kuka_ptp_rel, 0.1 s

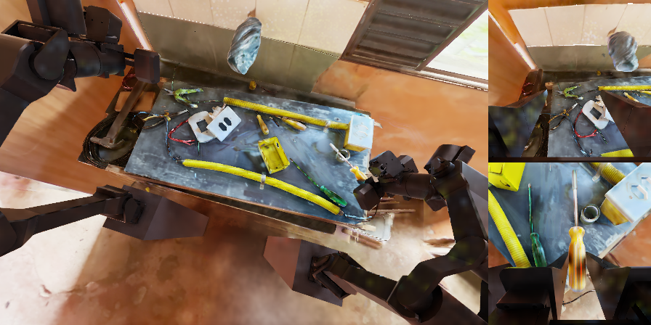R joints -25 89 58 -53 -23 -73, 282 -358 70, 26 31 -91, 76 -65 0, 22. L joints 1 70 75 -45 0 1, 350 302 273, 76 1 -65, 0 -100 -1, 86. Camera 37 -59 645, 32 10 -94, 28 -96 0

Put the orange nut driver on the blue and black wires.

R: PTP_REL {A1 2.06, A2 -1.23, A3 -0.49, A4 -0.16, A5 0.08, A6 1.64}
R: GRIP(0.0)
L: GRIP(85.9)
